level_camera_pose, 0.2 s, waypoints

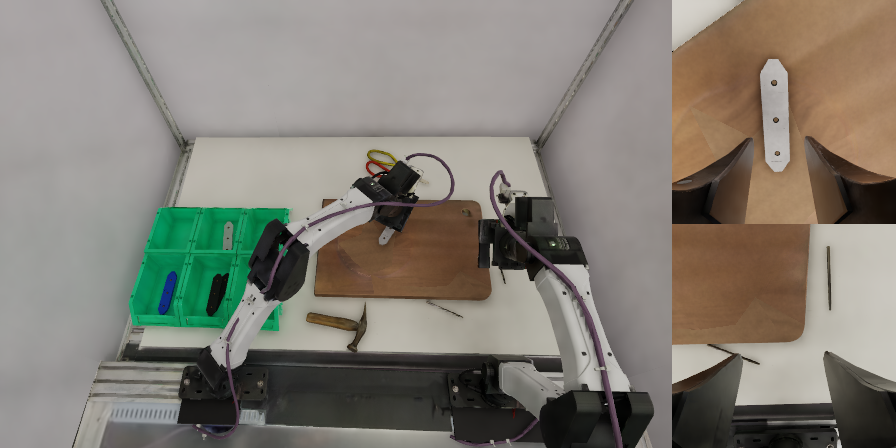R 331 799 393, 3 83 55, 100 0 -4, 70. L 121 897 555, 31 84 46, 85 -2 -53, 43. Camera 975, -3 85 52, 100 3 0
R583700348503583555600500496070 L530724389531584546585498447043

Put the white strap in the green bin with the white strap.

L530727389530584545585498447043
